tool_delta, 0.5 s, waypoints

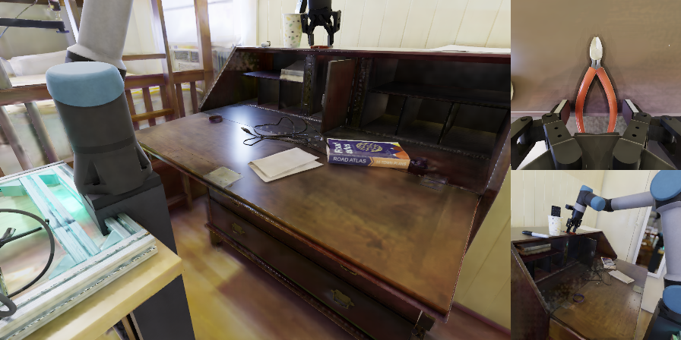R 229 16 980, 19 96 21, 73 0 -68, 63. Camera 285, 0 47 88, 100 0 0

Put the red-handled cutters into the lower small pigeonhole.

R473500494500575499499
